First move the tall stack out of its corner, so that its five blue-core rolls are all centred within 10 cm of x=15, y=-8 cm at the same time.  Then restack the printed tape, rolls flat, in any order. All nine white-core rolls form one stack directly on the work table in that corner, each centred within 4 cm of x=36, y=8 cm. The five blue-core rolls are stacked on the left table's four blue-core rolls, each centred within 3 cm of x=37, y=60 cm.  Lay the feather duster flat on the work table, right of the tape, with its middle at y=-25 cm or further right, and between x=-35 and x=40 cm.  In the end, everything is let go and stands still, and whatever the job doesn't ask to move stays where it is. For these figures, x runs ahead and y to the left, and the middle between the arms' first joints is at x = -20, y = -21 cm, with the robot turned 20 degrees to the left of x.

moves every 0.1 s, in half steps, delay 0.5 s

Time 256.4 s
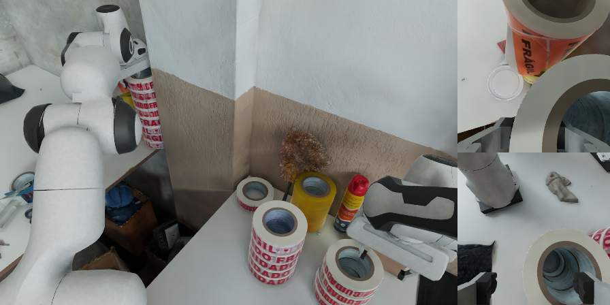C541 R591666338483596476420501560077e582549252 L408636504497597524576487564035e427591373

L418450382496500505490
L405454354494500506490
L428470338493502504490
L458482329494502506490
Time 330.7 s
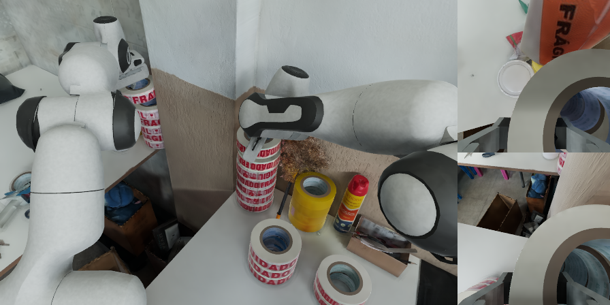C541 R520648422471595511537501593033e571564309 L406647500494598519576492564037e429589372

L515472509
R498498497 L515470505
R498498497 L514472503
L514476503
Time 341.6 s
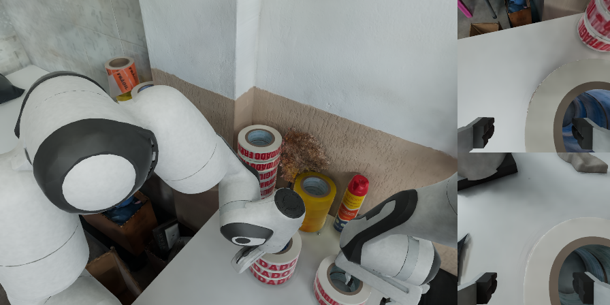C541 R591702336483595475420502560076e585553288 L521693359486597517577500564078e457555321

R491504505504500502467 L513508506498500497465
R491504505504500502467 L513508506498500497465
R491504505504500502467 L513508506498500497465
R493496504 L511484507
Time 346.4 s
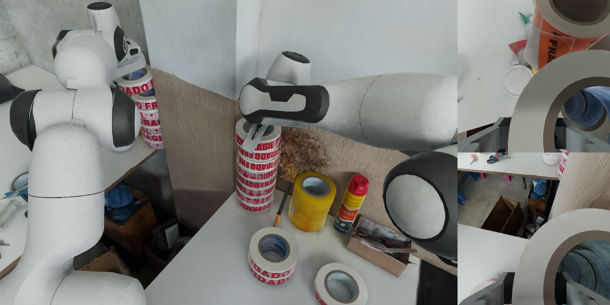C541 R518640421470595508537503593033e572563307 L406634499493597522577491563036e430585369

R506500501 L499478510502498492490
L498470504502498492490
L497468502502498492490
L494470501502496492490
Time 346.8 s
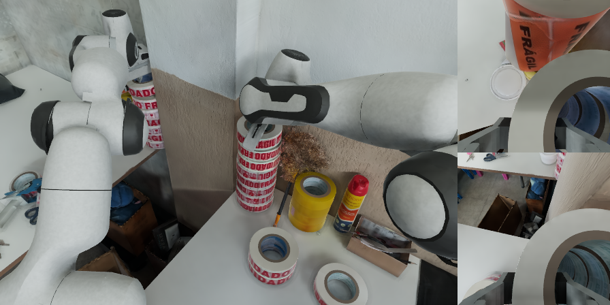C541 R520638423472595511538501592033e572563307 L410642504493597522577492563036e431592373

L493474500502496492490
L493478500502498492490
L496486500501498494490
L500494500
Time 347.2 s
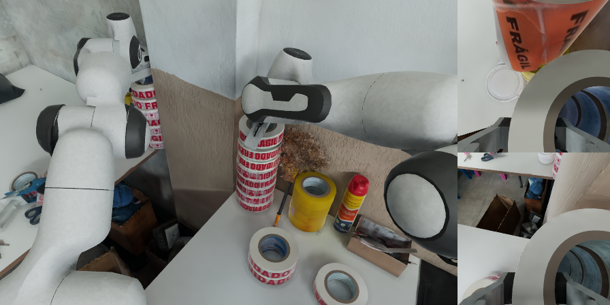C541 R521638424473596511539500592033e572563307 L410642505493597522577492563036e431595375

hold
L504502500
L504504500
hold
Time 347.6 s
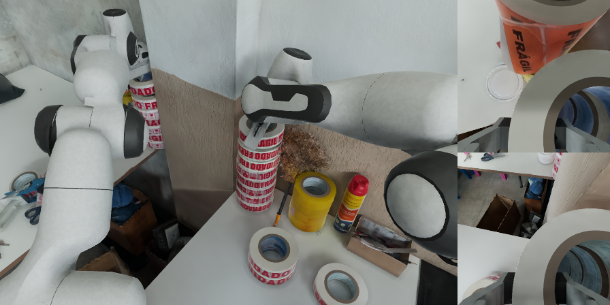C541 R521638424473596511539500592033e572563307 L409639505495597523576489564036e430595375

hold
hold
hold
hold
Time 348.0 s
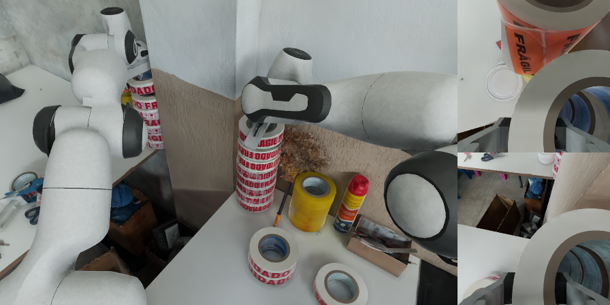C541 R521638424473596511539500592033e572563307 L410639505496597523576488564036e429595375

L503510501
L506520501
R500508500 L506526501
R498516501 L504528502
R498522501 L502526503
R499524503 L500522504
R499518503500500500540 L500514504503500501540
R499512503502500499540 L501508502503500501540
R499512503500500500540 L502502503503500501540
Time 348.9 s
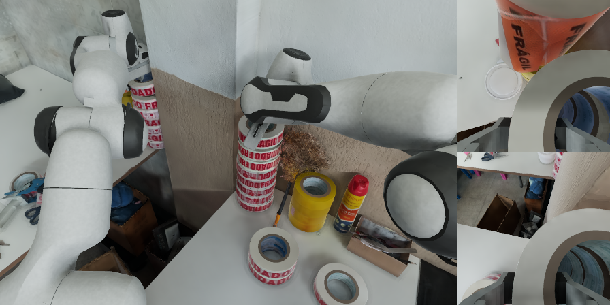C541 R520639423473596510539501592033e572563308 L410642505496598522576489564036e430596375

R500512500500500500522 L503504501503500501520
R500514500 L502506499
R500514500 L502508499
R500512500 L502510496
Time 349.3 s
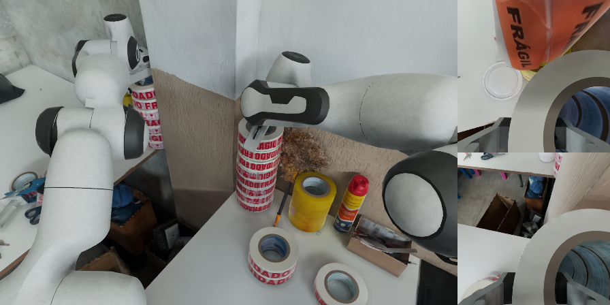C541 R520641423473596511539501592055e572563308 L410644506496598522576489564058e430596375

R500510500 L501510494
R500482500 L495482491
R500454500 L490452487
R500420496 L479420478
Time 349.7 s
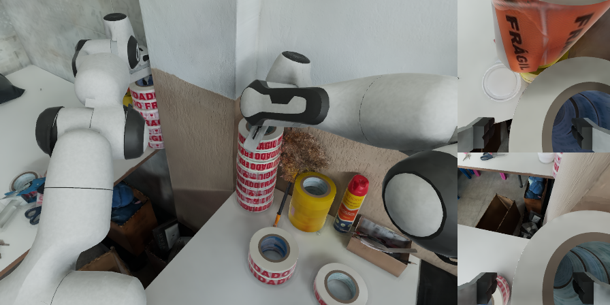C541 R520641424472595511539501592076e572564308 L410643506496597523576488564078e430596375

R500392488 L469402465
R493400458496494498500 L452416441
R486418428496486498500 L442440421494502501500
R480446383496478498500 L426462388490504504500
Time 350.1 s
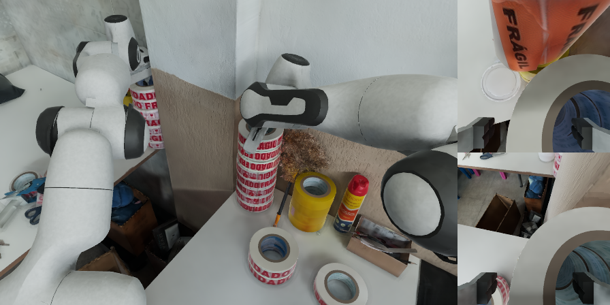C541 R520641424472595511539501592076e572563308 L410643506496597524576488564078e430595375

R478466347497470499500 L417474365490506504500
R507490324496464500500 L437488344493506504500
R539502316496460500500 L462498328493506504500
R588522331497462502500 L521520325496506505500
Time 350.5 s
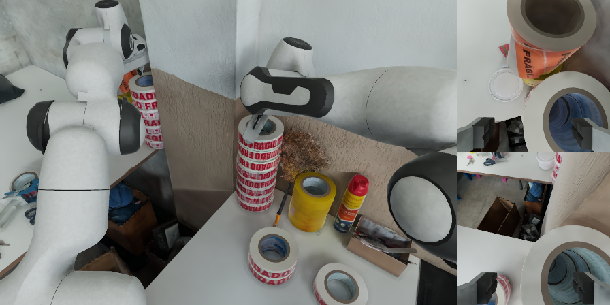C541 R518629422472595512537499593076e572560303 L406630502496597526575486565078e429587370

R623536345498464501500 L569538326496508505500
R643548358499464503500 L609552334497508507500
R648552367499466503500 L627560340497506507500
R644552371499466506500 L629562348499504506500
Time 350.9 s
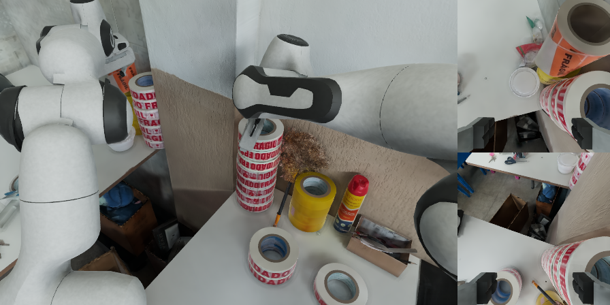C541 R514626403472596507522500598076e572554290 L394626486495597523574488566078e429572357

R638548373500466507500 L625558352499502506500
R634546375500464507500 L618554357501502506500
R630546375501464509500 L617550362501502506500
R627544377501464509500 L615548366503502505500
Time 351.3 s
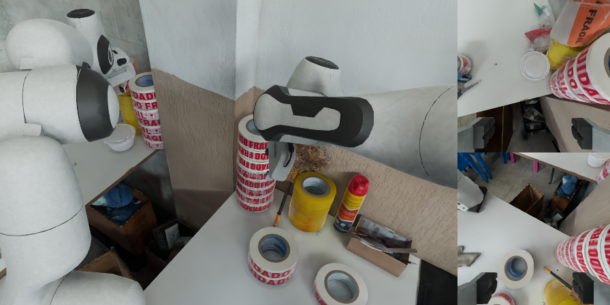C541 R533634385473596500504501600076e575550274 L406633464494597521575490565078e431558339

R625546379501464509500 L615546370503502505500
R621556383501464506500 L616544375503502505500
R618568387501462506500 L618544378504502507500
R602592399500452504500 L618542383504502507500
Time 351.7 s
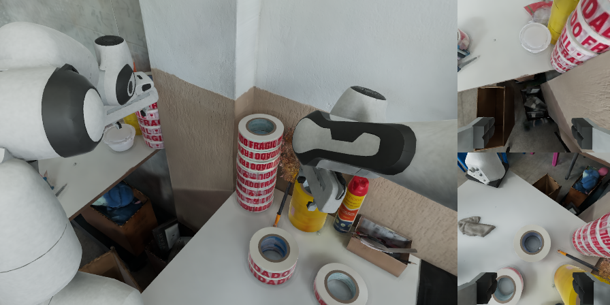C541 R554644369475597495487502599076e577549261 L426643444493598520576493565078e433552324

R589612412502442503500 L618542387504502507500
R567636433502436503500 L619540392504500507500
R551652450502434503500 L621540395504500507500
R542660465499434503500 L620538398504500507500
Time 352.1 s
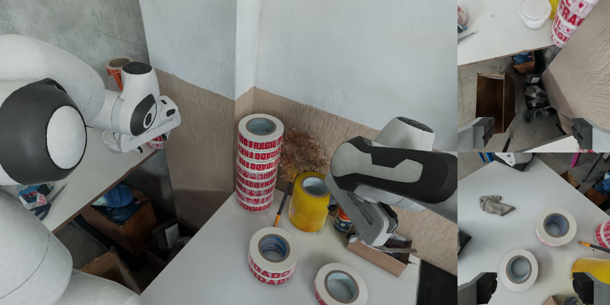C541 R573654354474596490471502596076e579549254 L445652425492598519576494565078e433549312

R535664474498436504500 L622540401503502505500
R526636484497448502500 L623542403503502505500
R521610492497458502500 L625544406503502505500
R513568502497474502500 L628548410503502505500
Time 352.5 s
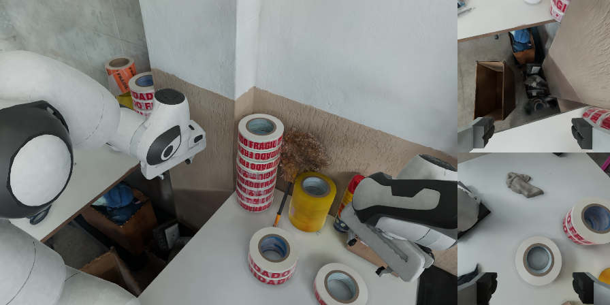C541 R585672342477596484445501583076e581549258 L465661407490598518576496565078e434549305

R508534509499484503500 L630556413503502505500
R505510516499492503500 L635566417
R504500518502496503500 L638576420500500504500
R503496517 L640580426
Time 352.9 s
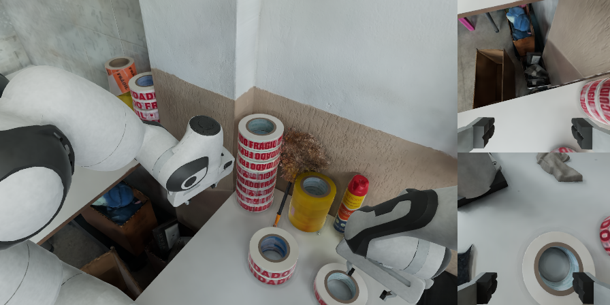C541 R590695336483596477423501564076e584550277 L487669387488598518576497565078e438549302

R503498512 L642580434
R502498511 L623568452497500502500
R499500506 L605558468
L572538495
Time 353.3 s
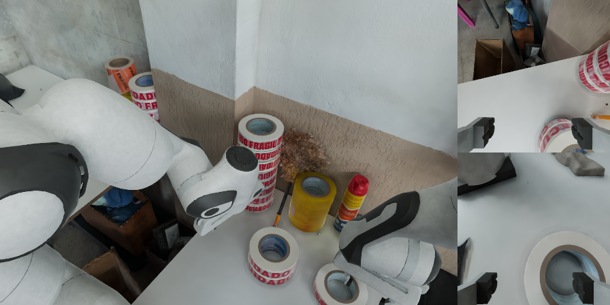C541 R590698336484596476421502561076e584552284 L502676372486597520576498564078e443549305

R496502500 L548522513
L531510521
L524502523
L521500522
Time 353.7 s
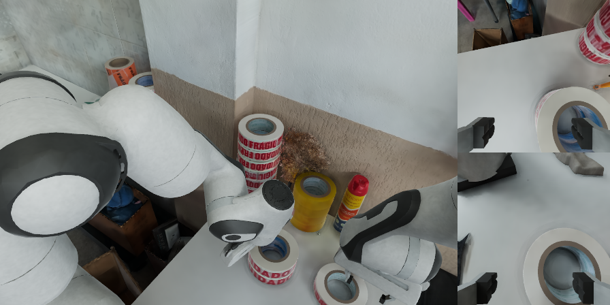C541 R591697338484596477420501560076e584552284 L518686359486597519577498564078e451551313

L517500520
L511502514
L505504509
L500504504
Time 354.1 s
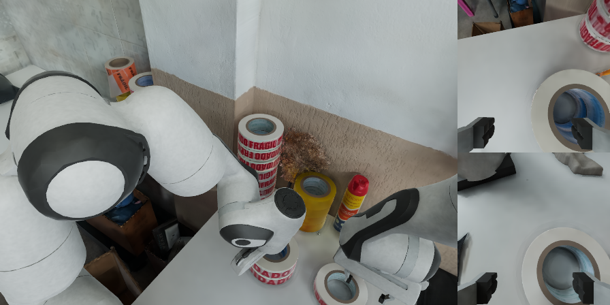C541 R590698338483596477420500560076e584552285 L521688358486597518576499565078e455553318

hold
hold
L497496499
L497496499
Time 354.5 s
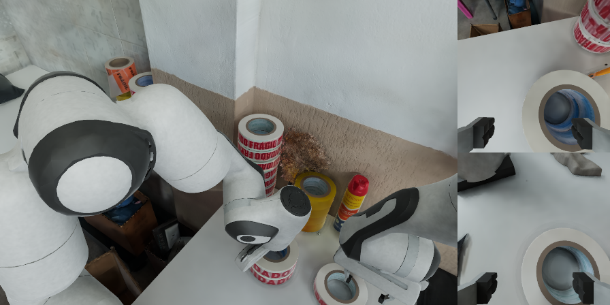C541 R590698338483596476420500560076e584552285 L524688360485597519576499564078e456554320

L497496499
L497496499
L497496499
L497496499
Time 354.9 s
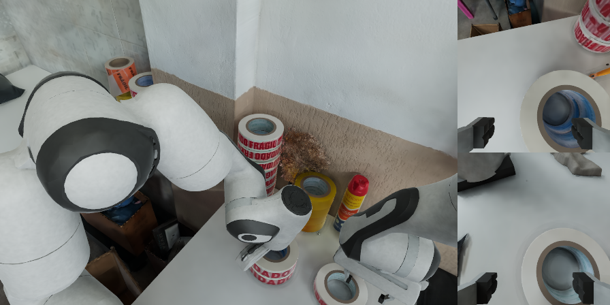C541 R590698338483596476420500560076e584552285 L524689361485597519576500565078e457554321

L497496499
L497496499
L497496499
L496496498
L496498498
L496500498
L496500498
L498500497
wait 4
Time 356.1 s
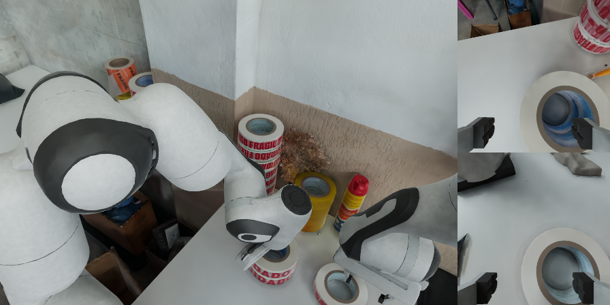C541 R590698338483596476420500560076e584552285 L524688361485597519576499565078e457554321

R503524498 L499524498
R505548497 L499548498
R506578499 L499578498
R508606498 L506604499
R506612499 L511612495
R505610504 L517608497493498497500
R505574509 L522572501495498496500
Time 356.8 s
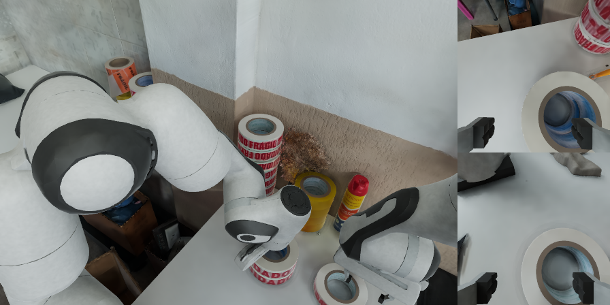C541 R590698338482596477420499561076e584553287 L522689361484597520577500564078e457555322

R506540510 L526536505
R505518511499498498460 L528516507499500494460
R505508511502498499460 L525506506500500496460
R502506508502498499460 L521508504500500496460
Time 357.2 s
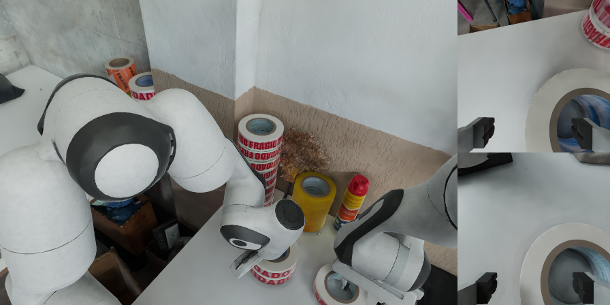C541 R590711336482596477420500561076e585557298 L520702360483596520577501564078e462559328

R503508505502498499461 L515510502500500496460
R504508502502498499467 L513510502498500497464
R504508502502498499467 L513510502498500497464
R502508503502500499467 L511510503498500497464
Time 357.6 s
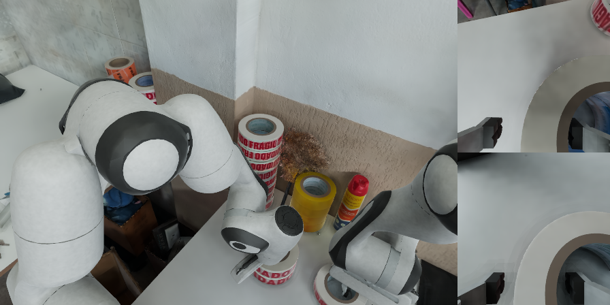C541 R591714337482595476420500560039e585560304 L521704360483597519577501564041e465561332

R502500503 L509488504
R502494503 L508466505
R502486503 L487438517
R502480503 L465410531
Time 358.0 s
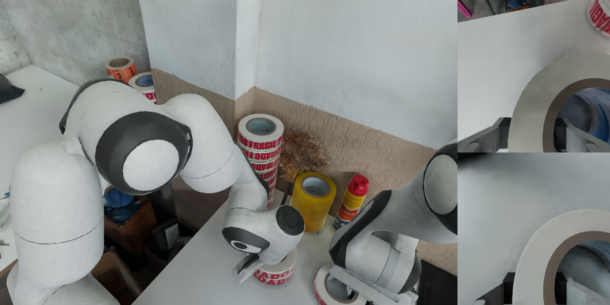C541 R591714337482595476420500560033e585560304 L522704360484597519577500564037e465561332

R502472503 L431378552
R503466501 L396358564506502499490
R502446499 L371346570508502502490
R501426497 L359342565508502502490
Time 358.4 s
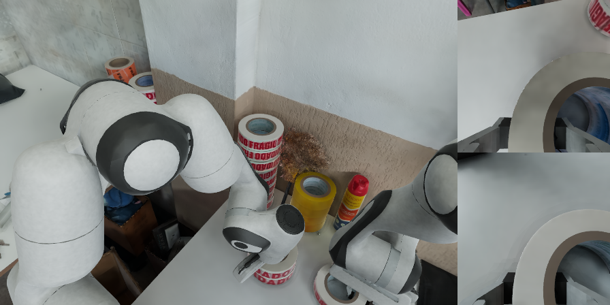C541 R591714337482595476420500560033e585560304 L523703360484597518576501565036e463560331

R482400502499514498490 L356348563507502503490
R464378506499528498490 L357354562507502503490
R432358519501540497490 L357368565506502501490
R410346530500544496490 L358378566
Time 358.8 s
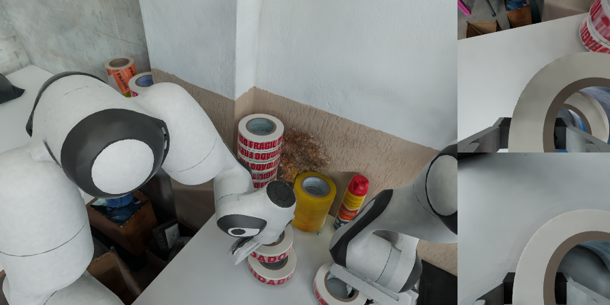C541 R591712338482596477420499560033e585559301 L515690371487598516576499565036e454555322

R393342536501546494490 L357394569
R384342541501544494490 L357404574502502499490
R384346548502546496490 L360416577
R386350551501546497490 L361424583501502497490
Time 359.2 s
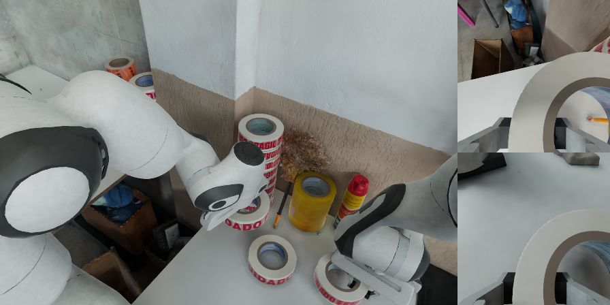C541 R588700341479595477427500568033e584554289 L497670384486597519576498565036e442549307

R385352554500548500490 L365426590
R385356557500548500490 L368428595501504497490
R384356560498548501490 L372428598
R384358560498548501490 L374432601500504496490
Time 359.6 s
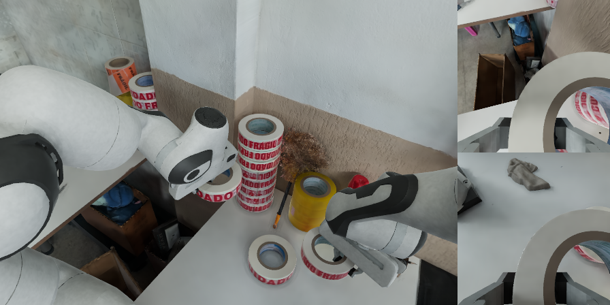C541 R572679348476596482442501582033e580549271 L476657398486597521576496565036e434548298

R382360563499548503490 L376436604
R381364566499548503490 L378438608
R377374576498548501490 L379440609498502497490
R374382585497550502490 L382438613
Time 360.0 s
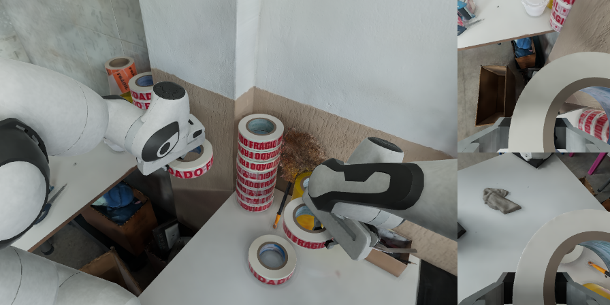C541 R556658357474596489462500592033e578548260 L454648412487596524576494565036e431549299

R369400600497550502490 L380438614497504495490
R367418612494550501490 L381438616497504495490
R371434626493548500490 L380436618497504495490
R375446640494550499490 L381436620499504494490
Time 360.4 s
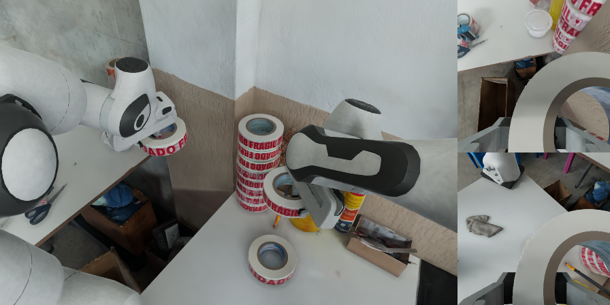C541 R539639366472596496483499599033e576549259 L434640427488596525576492565036e430549305

R408458653496546498490 L381436623499504494490
R438466663497542499490 L381436623499506494490
R487480663499536498490 L392436630499506494490
R526488660499530498490 L403438637500506493490
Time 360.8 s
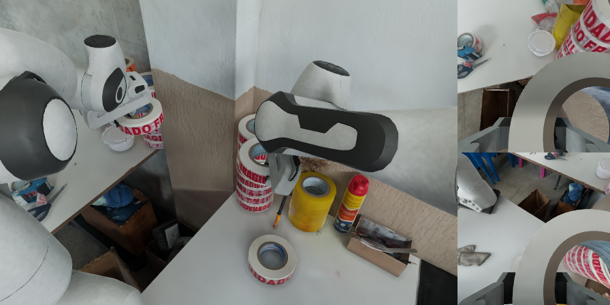C541 R520625379470595503507499600033e574549267 L414633443489596525575491565036e430550317

R554502648498524497490 L444448642500506493490
R568508637498522497490 L479458642500506493490
R556524606498516497490 L525470635500506493490
R537534578498512497490 L553476627500506493490
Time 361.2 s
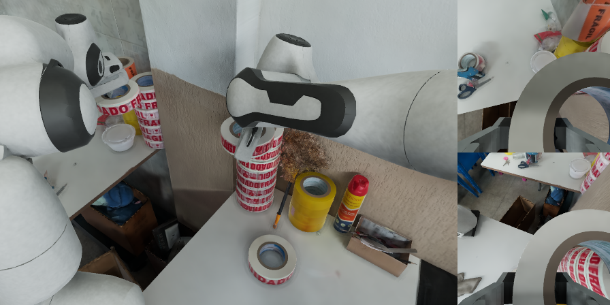C541 R510620401471595509528500596033e572553286 L392624460490596526575490566036e429556334

R516534549500506496490 L567480616502506492490
R504526530500504496490 L568478603501502490490
R500510519502502496490 L564480592501500490490
R501496516504502495490 L560480583502500492490
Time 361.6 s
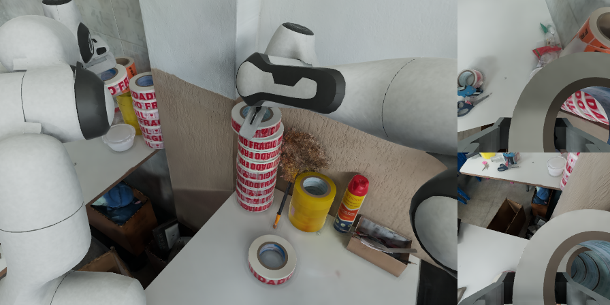C541 R518622417471595510536501593033e572558298 L386621476490596526575490566036e428564348

R499490514507502496490 L556490576504500491490
R500490512506502494490 L555502570504500491490
R500490512506502494490 L547516558503500489490
R500490512506502494490 L539524549501500490490
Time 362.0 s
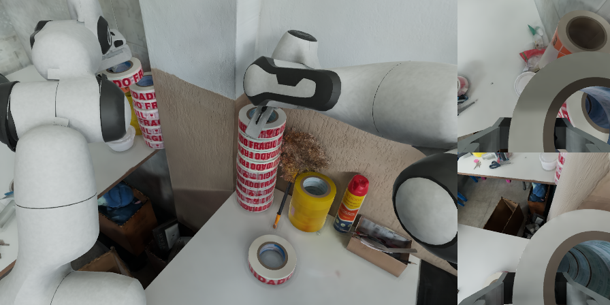C541 R520629422471595508538504593033e573561304 L396622491490596526576491564036e429574361

R497492511505504497490 L528518534501500490490
R497494507 L520506525504498491490
R498498504 L511488514504498491490
L507474507504498491490
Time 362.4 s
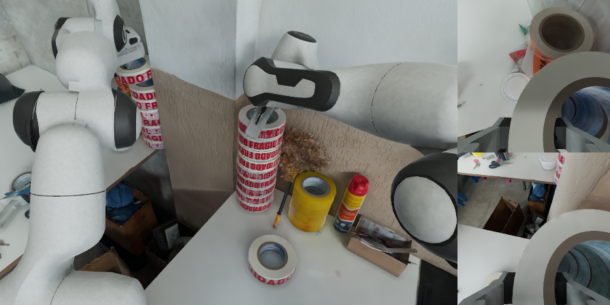C541 R521629422471595508538503593033e573561305 L405625500490596526577490563036e430584369

L505466504504500491490
L504466502504500491490
L503470501503500489490
L503472501503500489490
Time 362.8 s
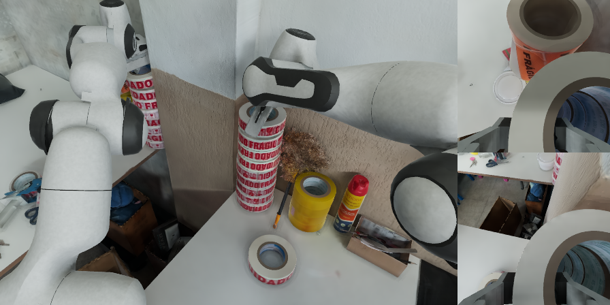C541 R520627423473596511538500592033e573561305 L408632505490596525577491564036e431591373

L502476499501500490490
L500484500500500493490
L500492500
hold
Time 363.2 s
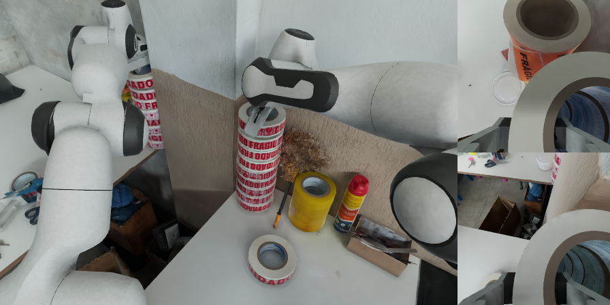C541 R520627423473596511539500592033e573561305 L408631505490596526577490563036e430592373

L501504502
L503506501
hold
hold
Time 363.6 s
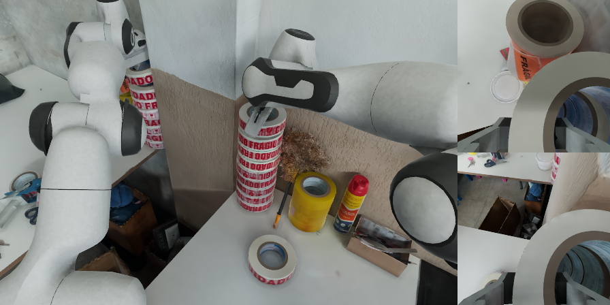C541 R521628423473596511539500592033e573561305 L408628505494596527576487564036e429592373

hold
hold
hold
hold
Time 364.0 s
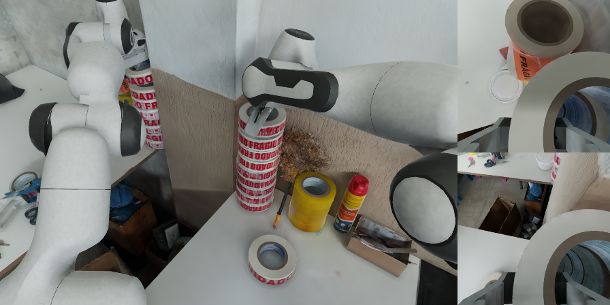C541 R521628423473596511539500592033e572561305 L409629505495596526576487564036e429593374

hold
L501508502
L504518502
R498508501 L504524502
R496516500 L504530502
R496520500 L504530502
R497524499 L504528502
R499520498500500500540 L502520503503500501540
R501514497500500500540 L504514502503500501540
R502508496500500500540 L503510501503500501540
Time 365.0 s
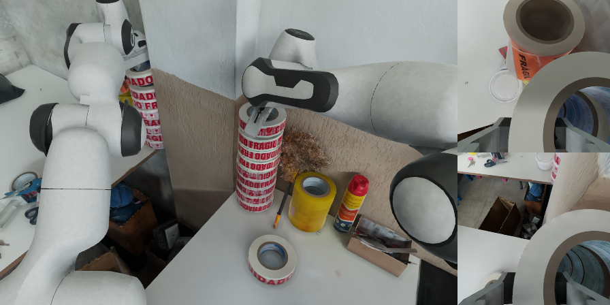C541 R520628423473596511539500592033e572562305 L409630505495597526576487564036e429593374

R503510493497498499522 L503512498501500502521
R504510491 L502514496
R504512491 L502516496
R504512491 L501516494
